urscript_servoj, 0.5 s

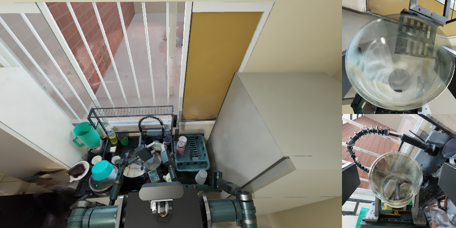R joints -65 91 9 -106 131 -81 -44, 439 -11 514, 96 21 -19, -9 -41 -91, 80. L joints -87 -100 101 -99 -95 57 -14, 489 68 477, 37 -88 30, 14 37 92, 70. Camera -73 -21 1544, 65 -4 -76, -6 -100 1
servoj([-1.1403, 1.5809, 0.1651, -1.8456, 2.2789, -1.4068, -0.7618]) # right
rq_move(0) # right
servoj([-1.5228, -1.7430, 1.7686, -1.7214, -1.6647, 0.9955, -0.2357]) # left
rq_move(32) # left

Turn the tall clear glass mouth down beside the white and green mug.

servoj([-1.1354, 1.5934, 0.1675, -1.8175, 2.2779, -1.3949, -0.7503]) # right
rq_move(132) # right
servoj([-1.5097, -1.6963, 1.8416, -1.7447, -1.7013, 0.9157, -0.2240]) # left
rq_move(161) # left
